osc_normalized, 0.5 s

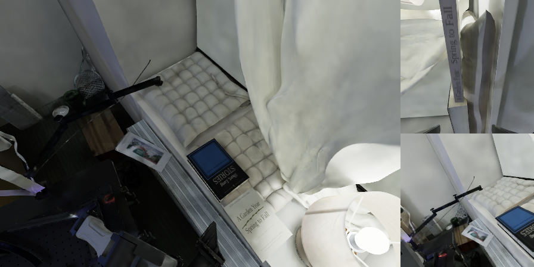R 376 -209 61, 93 36 -2, -4 5 -100, 74. Camera 297 -271 891, 24 43 -87, 88 -48 0

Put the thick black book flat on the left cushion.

[0.003, 0.400, 0.020, -0.012, 0.039, -0.016, -1.00]
